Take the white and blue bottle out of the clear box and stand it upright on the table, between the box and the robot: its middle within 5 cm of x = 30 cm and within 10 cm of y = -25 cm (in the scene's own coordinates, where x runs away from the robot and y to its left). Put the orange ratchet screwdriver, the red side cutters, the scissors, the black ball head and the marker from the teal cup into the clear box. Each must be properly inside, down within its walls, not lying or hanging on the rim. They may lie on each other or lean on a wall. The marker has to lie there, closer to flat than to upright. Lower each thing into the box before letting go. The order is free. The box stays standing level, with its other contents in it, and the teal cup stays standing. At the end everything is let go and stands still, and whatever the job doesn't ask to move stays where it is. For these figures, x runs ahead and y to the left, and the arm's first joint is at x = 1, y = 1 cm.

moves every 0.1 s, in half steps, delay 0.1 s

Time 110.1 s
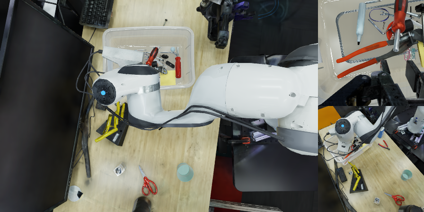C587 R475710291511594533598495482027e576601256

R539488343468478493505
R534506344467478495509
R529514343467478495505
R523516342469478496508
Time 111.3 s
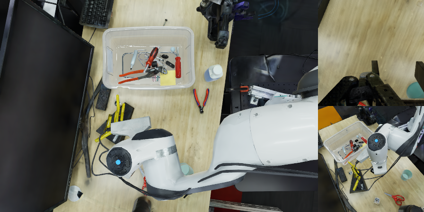C587 R487711218513599498598487517051e583594245

R470562342466480504500
R462582346466482504500
R455596350468482505500
R451606355468484505500
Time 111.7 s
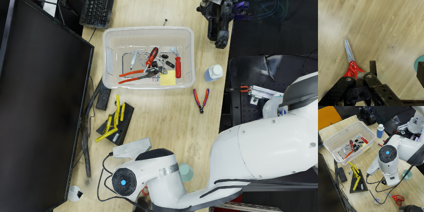C587 R489719193513598486595492530054e578600241

R449610359468486505500
R450604381472488505500
R450598403475492505500
R454580437481496504500
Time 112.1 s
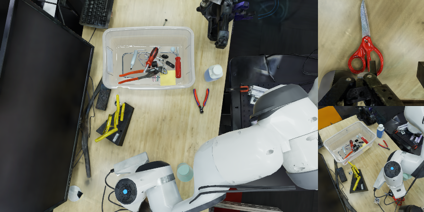C587 R487732177513597478593495537054e571608238

R457564461485498504500
R461540478488500504500
R464522485489500502500
R467512487491500503500
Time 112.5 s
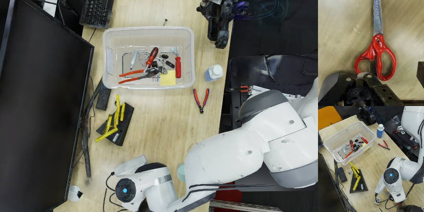C587 R486740172514596476592497539054e566615236

R470510487491500503500
R472510488491500503500
R475512488491500503500
R475512490492502502500
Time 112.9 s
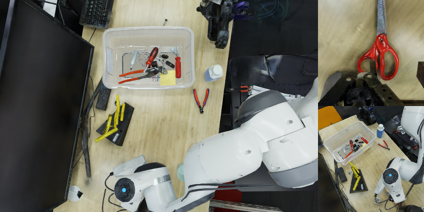C587 R485740172513596474592498539054e566616236

R482512495
R487510498
R493504500
hold
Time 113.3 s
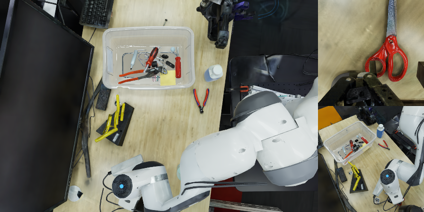C587 R482742171513595471592499538054e564619236

R502496501
R504496501
R504496501
R506496502
R505496503
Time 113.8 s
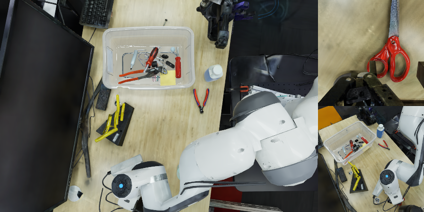C587 R481742170512595471592500538054e564620236

R505496503
R504496505
R505496503
R500508500502498501500
R495522497
R496544495502496501500
R496564495500494500500
R498570496
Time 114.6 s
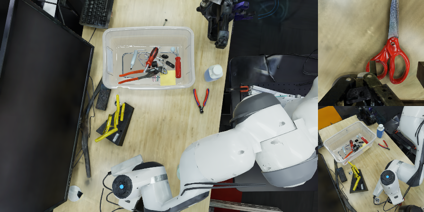C587 R482744170512595472592500539054e564620235

R497568498
R491554499
R488538497
R486524495
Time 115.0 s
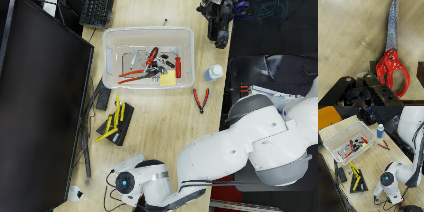C587 R483752171513595472592499540054e562624235

R486516495
R487514494
R489514495
R491514496
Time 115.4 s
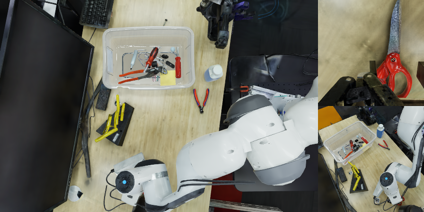C587 R483752171513595471592499540054e562625235

R494512498
R496508499502498501460
R497502501502500501460
R500498500502500501460
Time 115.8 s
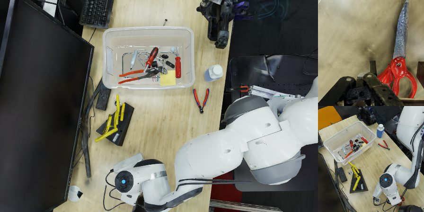C587 R482755170513595471591500541046e561627235

R503496499500500500462
R507498500501502498473
R504498501501502498473
R506498502501502498473
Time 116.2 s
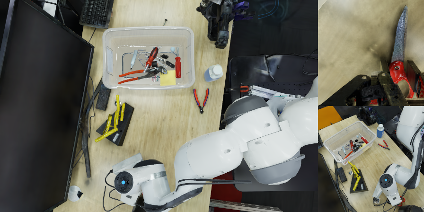C587 R481754170513595472591500541027e561627234

R506498502
R506498502
R506498502
R506498502
R506498502
R506498502
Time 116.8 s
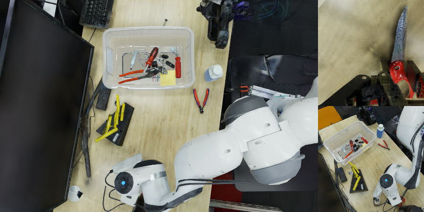C587 R481754170513595472591500541027e561627235

R507488507
R507476512
R511438530
R513400545
R515368556
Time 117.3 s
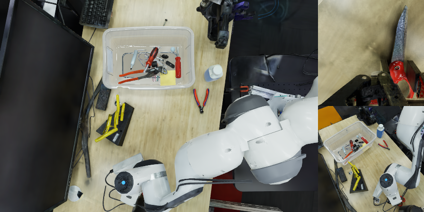C587 R481752171513595471592500540027e562625236

R518354558
R519376547
R521406534
R519446518
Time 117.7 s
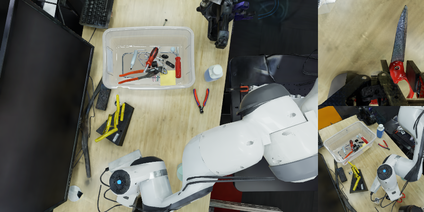C587 R481734177512595473592500540027e567614240

R516474509
R512488503
R506492502
R502488501
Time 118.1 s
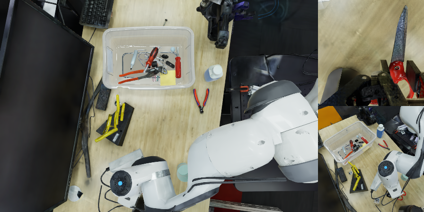C587 R484731179513596474591499541027e569610241

R500486500
R500488500
R502492501
R502498501
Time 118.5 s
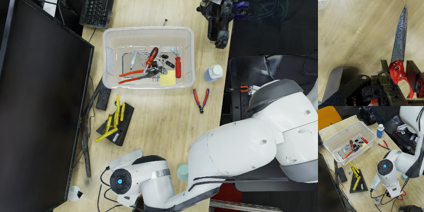C587 R484729179513595472592499540027e570609241

hold
hold
hold
hold
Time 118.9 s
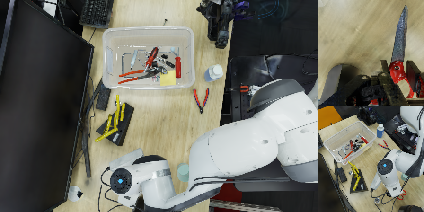C587 R484729179513595472591500541027e570609241

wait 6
R498486499
R499470502
R499430509
R499390516500502500490
R499350526502504501490
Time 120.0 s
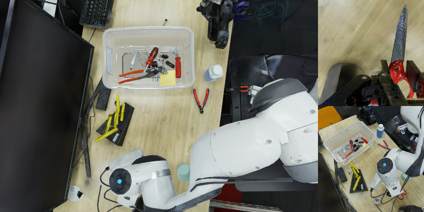C587 R484725180513595472591499541027e572607242

R502324533
R507322553504508501490
R510330570506512499490
R511368604508518498490
